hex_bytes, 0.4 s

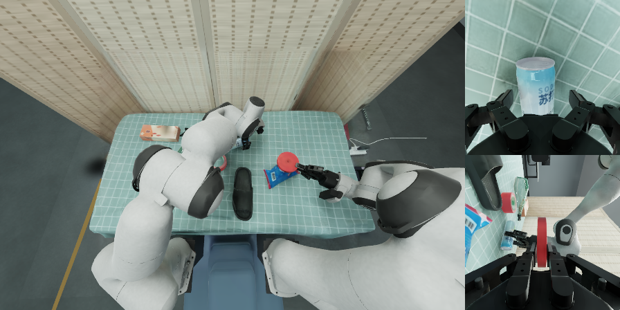R 295 680 222, -90 0 43, 0 -100 0, 15. L 43 842 429, -17 98 -8, 35 -2 -94, 85. Camera 876, -1 92 38, 100 1 0

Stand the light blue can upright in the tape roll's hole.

800800800800800800FF68017F8802802809804002
